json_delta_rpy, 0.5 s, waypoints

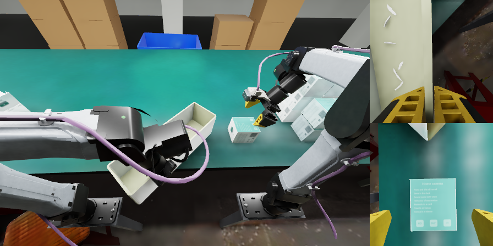R 296 -293 150, 0 46 -89, 100 -1 0, 92. L 86 52 127, 17 -15 -97, -70 -72 -1, 5. Camera -83 -2 546, 65 -4 -76, -3 -100 2

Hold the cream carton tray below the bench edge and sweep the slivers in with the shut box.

{"right": {"position": {"x": 1.7, "y": 0.2, "z": -1.5}, "rotation": {"roll": 0.0, "pitch": -0.1, "yaw": 0.2}, "grip": 1.00}, "left": {"position": {"x": 133.7, "y": -10.4, "z": -0.1}, "rotation": {"roll": -0.8, "pitch": -0.1, "yaw": -1.2}, "grip": 0.00}}
